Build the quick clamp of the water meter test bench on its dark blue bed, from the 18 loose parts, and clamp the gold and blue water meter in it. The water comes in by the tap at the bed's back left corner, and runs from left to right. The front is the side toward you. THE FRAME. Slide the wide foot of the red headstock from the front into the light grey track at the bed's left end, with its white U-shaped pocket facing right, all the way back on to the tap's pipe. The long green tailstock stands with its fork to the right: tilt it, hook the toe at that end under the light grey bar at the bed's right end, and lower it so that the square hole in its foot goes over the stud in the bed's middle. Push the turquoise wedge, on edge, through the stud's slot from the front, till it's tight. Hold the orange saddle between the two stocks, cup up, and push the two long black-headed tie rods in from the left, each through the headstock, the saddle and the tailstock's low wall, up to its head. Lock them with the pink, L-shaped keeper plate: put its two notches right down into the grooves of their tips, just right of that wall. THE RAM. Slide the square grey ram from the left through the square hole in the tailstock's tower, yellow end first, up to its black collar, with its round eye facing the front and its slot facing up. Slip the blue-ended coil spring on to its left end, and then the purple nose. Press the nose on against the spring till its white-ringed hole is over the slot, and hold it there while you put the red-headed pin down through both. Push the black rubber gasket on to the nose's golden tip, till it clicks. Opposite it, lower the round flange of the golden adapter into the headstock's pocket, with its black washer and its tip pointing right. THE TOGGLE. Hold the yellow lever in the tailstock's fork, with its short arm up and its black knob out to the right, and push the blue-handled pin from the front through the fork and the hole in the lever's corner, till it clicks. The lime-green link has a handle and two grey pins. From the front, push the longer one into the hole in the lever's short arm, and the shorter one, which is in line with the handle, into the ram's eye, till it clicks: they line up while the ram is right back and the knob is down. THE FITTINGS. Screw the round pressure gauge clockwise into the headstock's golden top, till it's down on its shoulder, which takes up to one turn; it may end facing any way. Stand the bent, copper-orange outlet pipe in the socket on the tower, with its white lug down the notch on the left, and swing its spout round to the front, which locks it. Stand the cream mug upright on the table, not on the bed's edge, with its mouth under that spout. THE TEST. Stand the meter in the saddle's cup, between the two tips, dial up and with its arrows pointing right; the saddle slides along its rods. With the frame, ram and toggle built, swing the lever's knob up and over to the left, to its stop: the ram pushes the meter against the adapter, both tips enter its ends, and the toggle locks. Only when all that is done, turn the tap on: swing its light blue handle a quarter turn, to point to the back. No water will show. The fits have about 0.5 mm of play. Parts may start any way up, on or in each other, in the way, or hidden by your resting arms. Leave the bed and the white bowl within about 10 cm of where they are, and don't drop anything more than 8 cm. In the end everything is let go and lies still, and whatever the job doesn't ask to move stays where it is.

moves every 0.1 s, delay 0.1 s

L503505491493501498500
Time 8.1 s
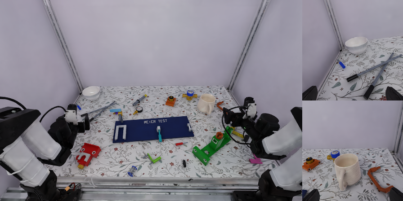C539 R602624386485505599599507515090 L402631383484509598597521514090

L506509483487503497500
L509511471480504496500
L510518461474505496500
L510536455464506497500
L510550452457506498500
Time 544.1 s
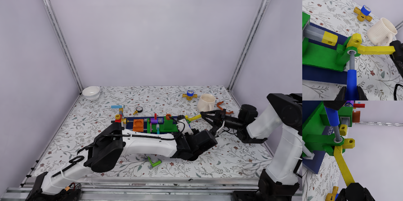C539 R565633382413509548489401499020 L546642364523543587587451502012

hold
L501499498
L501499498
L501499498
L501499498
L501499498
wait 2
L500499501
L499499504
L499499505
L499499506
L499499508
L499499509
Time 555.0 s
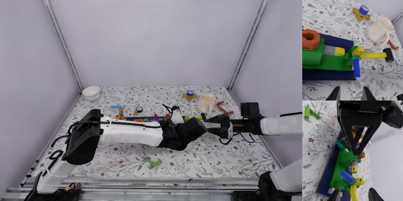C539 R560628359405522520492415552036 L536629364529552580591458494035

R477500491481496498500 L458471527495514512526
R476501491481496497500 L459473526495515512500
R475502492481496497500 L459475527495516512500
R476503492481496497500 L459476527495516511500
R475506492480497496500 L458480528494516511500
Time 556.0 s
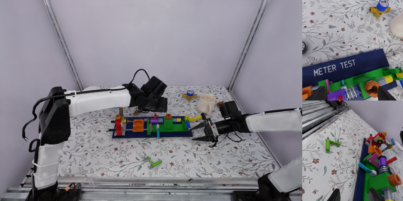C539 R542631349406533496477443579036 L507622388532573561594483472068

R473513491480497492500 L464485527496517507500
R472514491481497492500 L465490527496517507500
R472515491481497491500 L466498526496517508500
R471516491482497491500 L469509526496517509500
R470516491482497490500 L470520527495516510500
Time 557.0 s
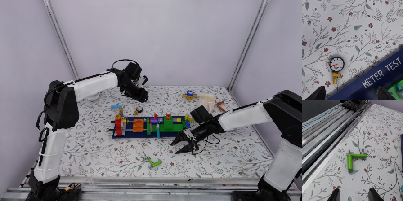C539 R522643338416544470459484590036 L483629412531585543584498446068

R479512497492499494500 L487521516500508502500
R481511496494499495500 L490522515500506501500
R479512496494499495500 L490524516500504500500
R482510497496499497500 L491520515
R485509498497499498500 L492520512500502499500
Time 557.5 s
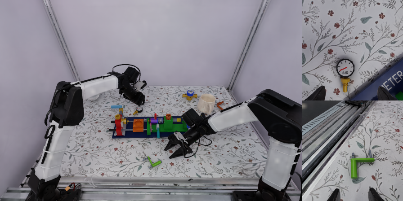C539 R516648335420547463456496590036 L479639416529587539579501439068

R487507500 L494515510
R486507499499499499500 L495514508501501498500
R486506499 L494517507
R488504501 L493515505
R489502503 L493514504499500499500
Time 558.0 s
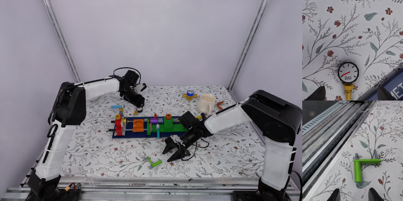C539 R514651333422548461455500589036 L479645418529587539578502438068

R491500504 L493511504
R491500504 L493511503499500499500
R491500503 L492514502
R491500504 L492516502497500499500
R492500503 L492514502
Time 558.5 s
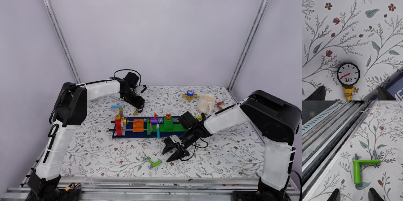C539 R513652334421548461456499590036 L479648419528588539578502438068

R496500502 L493510503
L493504503
L494501503
L494501503
L494500503
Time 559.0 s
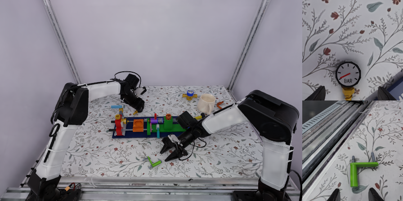C539 R512652334421548461455499589036 L478650418528589537578502438068

L494501503
L496501501
hold
L503497499
L503496500
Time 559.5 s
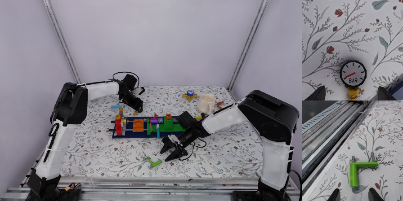C539 R512652334421548461455499589036 L476652419529589536579500438068

L503496500
L502496500
L502496500
L502496500
L502496500
L502496500
R495504499 L505507504
R491507499 L507516507501500501500
R489509499500501501500 L509522509
R487510497 L508526508
R488509497 L504526505
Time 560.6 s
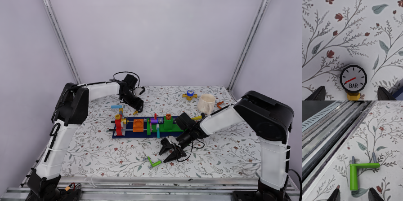C539 R510654334422548461455499589036 L477653421530588538579500438068

R489510496501500500500 L503521503
R492510495 L503517504
R494510496 L503517504
R494506498 L502519503
R494505498 L502517502
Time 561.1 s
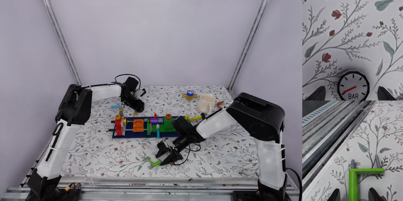C539 R506657332422548460454499589036 L478657422530588537578500438068

R495506497 L501514501
R496507496500500500500 L501512501
R497506496 L501512500
R499504497 L500512500
R500502498 L500512500
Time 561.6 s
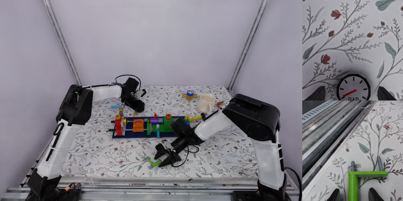C539 R505659331422548460454499589036 L478658422530588538578500438068

L500511500
L500508500
L500502501
L500499502
R501501498
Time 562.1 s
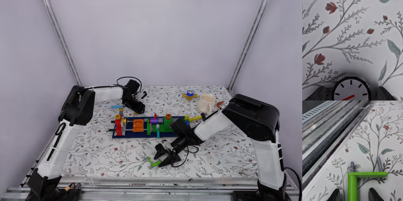C539 R505659332422548461454499589036 L478661422529589537578500438068

R502502498
R502502498
R502502498
R502501498
hold
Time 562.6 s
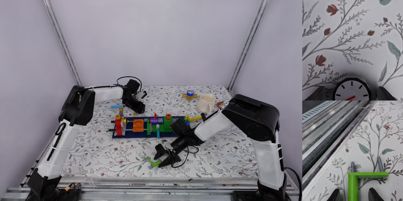C539 R505660331422548461455499589036 L479661422529588537578501438068

hold
hold
R500499500500500500464 L500500500500500500460
R500499500500500500464 L500500501500500500460
R500499500500500500480 L500500501500500500460
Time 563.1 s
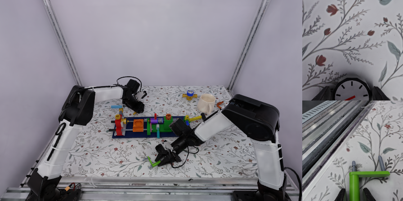C539 R505660331422548461455499589016 L479661422529588537578501438049

R500499500500500500489 L500500501500500500460
R500499500500500500489 L500500500500500500460
R500499500500500500489 L500500499500500500460
R501489505502506499490 L498487497499502501490
R503479510503512499490 L495474495498503502490
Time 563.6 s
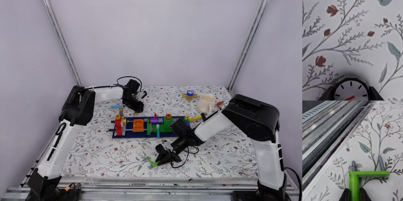C539 R505660331422549461455499589012 L479661422529588537578501438044

R505475512505517498490 L489461495498504502490
R505471515506519499490 L485451495498505503490
R502472518507519500490 L479447494498506502490
R502477518507520500490 L470442496499507502490
R504481517506520499490 L462441496499507501490
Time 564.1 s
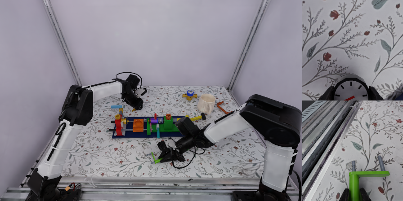C539 R508654333419553476471498596012 L477653422527591533576502435043

R505483516506520499490 L458441495499508501490
R505482517507521499490 L455445493499510501490
R505482518507521500490 L455451490499511501490
R505483519508521500490 L454456487498512501490
R505483520508521500490 L452461485499513500490
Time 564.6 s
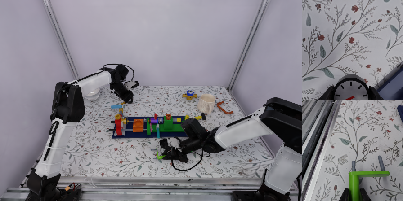C539 R512651335419559496492495600012 L462641422525592529571502430043

R506484520508522500490 L452464485500514499490
R506483520508521500490 L452467484501514498490
R507483520508522500490 L453474481501515498490
R507483521508522500490 L454481478500515498490
R509484520508522499490 L456486477500515498490
